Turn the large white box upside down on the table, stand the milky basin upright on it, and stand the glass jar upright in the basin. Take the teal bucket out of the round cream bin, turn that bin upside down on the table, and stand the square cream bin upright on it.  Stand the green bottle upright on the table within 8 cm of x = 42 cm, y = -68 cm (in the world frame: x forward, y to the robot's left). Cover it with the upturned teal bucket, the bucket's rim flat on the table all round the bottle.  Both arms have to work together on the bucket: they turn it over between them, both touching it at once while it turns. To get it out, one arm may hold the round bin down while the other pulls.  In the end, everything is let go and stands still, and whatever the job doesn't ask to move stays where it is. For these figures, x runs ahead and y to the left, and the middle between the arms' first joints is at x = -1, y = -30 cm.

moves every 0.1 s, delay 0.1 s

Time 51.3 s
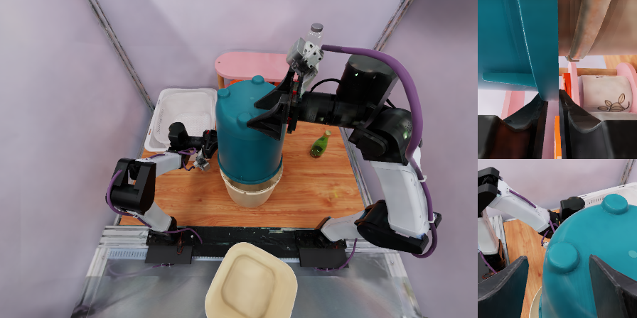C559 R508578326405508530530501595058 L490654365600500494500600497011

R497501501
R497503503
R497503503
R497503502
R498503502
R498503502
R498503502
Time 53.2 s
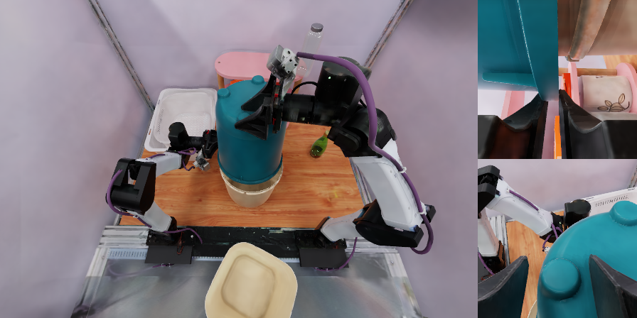C559 R499584330403507525525501597058 L490654365600500494500600497011

R501508499
R502508498498501498460
R501508498498501497460
R501508498498500497460
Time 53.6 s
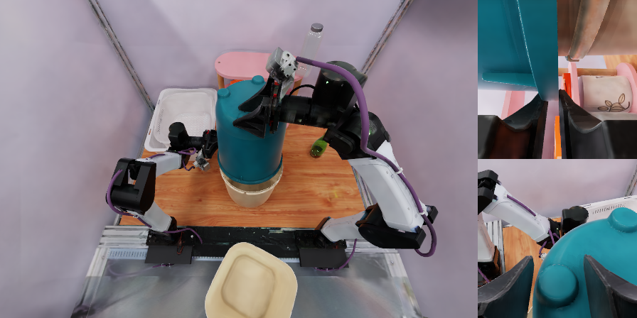C559 R499584330403505525525499597034 L490654365600500494500600498011

R502509499497501497466
R502509499497501497466
R502509499497501497466
R502509499497500497490 L499496499499500500533
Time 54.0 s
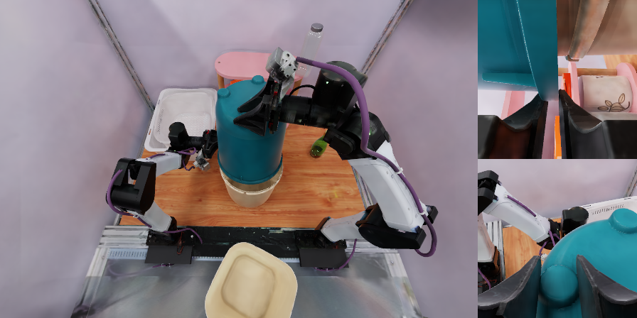C559 R499584330403505525525499597034 L490654365600500494500600498011

R502509499497500497490 L500492499499500500533
R502501499497500497490 L500489499499500500530
R501493500497500498490 L499486500
R501485500497500498490 L499487499497500501500
